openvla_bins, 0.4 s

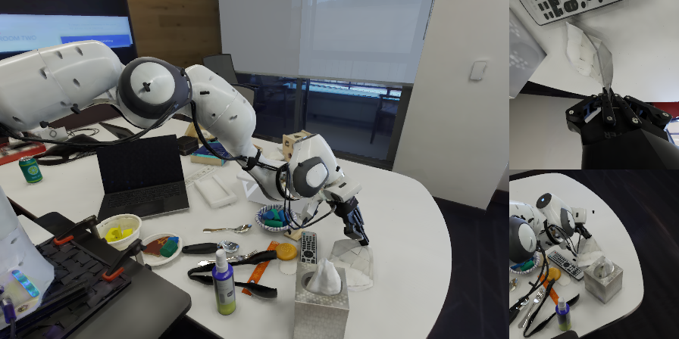R 313 204 781, 51 84 19, 41 -43 80, 9. Camera 646, -2 -89 -46

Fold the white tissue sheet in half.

128 129 129 129 128 128 1
